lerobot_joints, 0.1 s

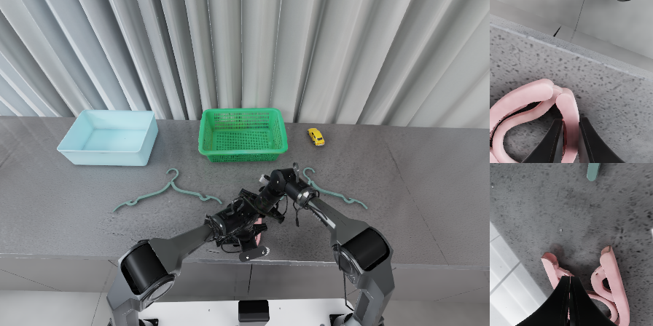R joints 30 111 -87 22 66 51, 320 -31 41, -4 35 -93, -49 -82 -29, 0. L joints -52 111 -85 0 69 111, 241 9 14, 2 2 -100, -32 95 1, 11. Camera -47 16 788, 63 -3 -78, -2 -100 2
{"right_j1.pos": 29.7, "right_j2.pos": 111.4, "right_j3.pos": -87.5, "right_j4.pos": 21.7, "right_j5.pos": 65.7, "right_j6.pos": 51.1, "right_grip.pos": 0, "left_j1.pos": -52.5, "left_j2.pos": 111.4, "left_j3.pos": -84.5, "left_j4.pos": 0.2, "left_j5.pos": 68.9, "left_j6.pos": 110.6, "left_grip.pos": 11}

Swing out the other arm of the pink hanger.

{"right_j1.pos": 29.0, "right_j2.pos": 113.1, "right_j3.pos": -86.3, "right_j4.pos": 22.2, "right_j5.pos": 63.7, "right_j6.pos": 49.4, "right_grip.pos": 0, "left_j1.pos": -52.3, "left_j2.pos": 111.1, "left_j3.pos": -84.7, "left_j4.pos": -0.4, "left_j5.pos": 69.5, "left_j6.pos": 110.8, "left_grip.pos": 0}
